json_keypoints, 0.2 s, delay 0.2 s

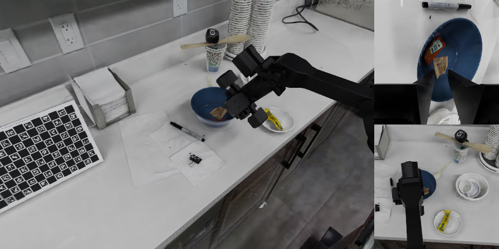R 558 109 83, 52 7 -85, 85 13 52, 22. Camera 210 570 605, 53 -43 -74, -62 -78 1
{"arm": {"points": [496.2, 101.5, 185.2, 540.4, 106.7, 71.8, 575.6, 111.9, 93.4]}}

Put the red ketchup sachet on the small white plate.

{"arm": {"points": [499.6, 103.0, 173.3, 540.1, 107.7, 58.5, 576.4, 112.7, 79.2]}}
